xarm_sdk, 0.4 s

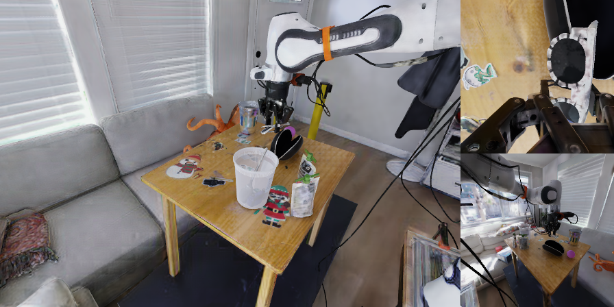R 630 -106 107, -1 -1 -100, -95 30 1, 41. Camera 348 604 468, 46 -71 -53, -83 -55 2
arm.set_servo_cartesian([629.5, -105.6, 107.5, 179.4, -0.7, -107.3])
arm.set_gripper_position(391)

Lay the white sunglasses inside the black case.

arm.set_servo_cartesian([591.2, -126.3, 114.2, 180.1, 0.2, -95.1])
arm.set_gripper_position(0)
